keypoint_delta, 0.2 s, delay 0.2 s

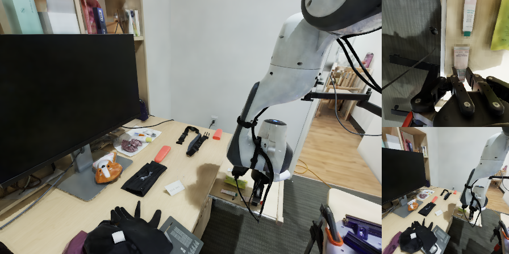R 284 602 547, 1 100 -2, 38 1 92, 22. Camera 550, 2 46 89, 100 -5 0

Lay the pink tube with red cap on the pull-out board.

R502505503508500524491499483
